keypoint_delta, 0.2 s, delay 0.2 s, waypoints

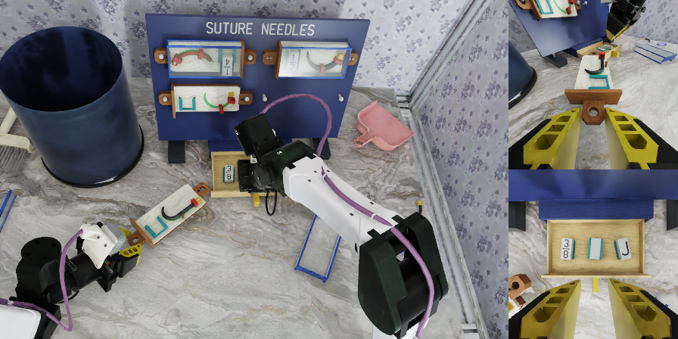R 89 758 431, -4 91 42, 99 0 11, 34. L -162 784 285, 67 35 66, 71 -1 -71, 28. Camera 841, 9 85 51, 99 -11 0

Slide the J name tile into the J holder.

R517488514506503493497503493 L500500500490501510510501490
